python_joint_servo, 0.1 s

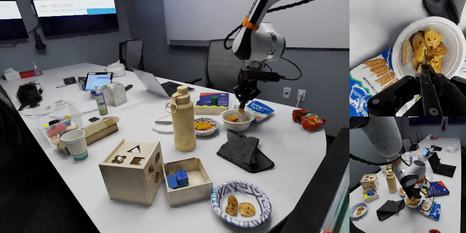R joints -42 31 14 -128 10 162 -1, 496 -236 105, 12 13 -98, 62 76 18, 6. Camera 65 546 484, 69 -59 -43, -68 -73 -10
arm.servo_j([-0.731, 0.546, 0.239, -2.230, 0.167, 2.822, -0.021])
arm.gripper.move(0.006)

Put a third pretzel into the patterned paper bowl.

arm.servo_j([-0.720, 0.508, 0.231, -2.257, 0.162, 2.800, 0.008])
